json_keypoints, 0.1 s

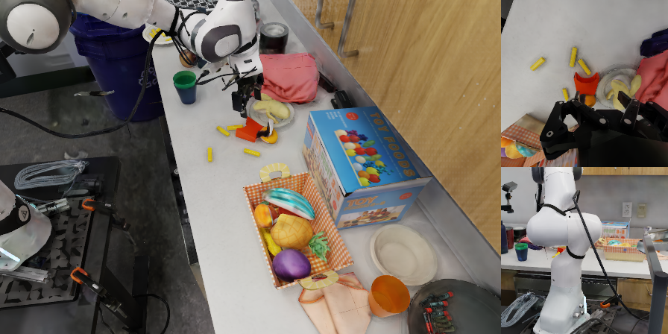R 639 327 86, 11 -5 -99, 58 81 2, 89. Camera 539 -469 800, 8 62 -78, 99 -12 0
{"arm": {"points": [625.7, 334.0, 204.6, 607.6, 283.3, 84.4, 670.9, 371.5, 86.7]}}

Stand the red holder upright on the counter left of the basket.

{"arm": {"points": [605.7, 320.3, 208.5, 589.3, 265.7, 89.8, 655.4, 351.6, 90.6]}}
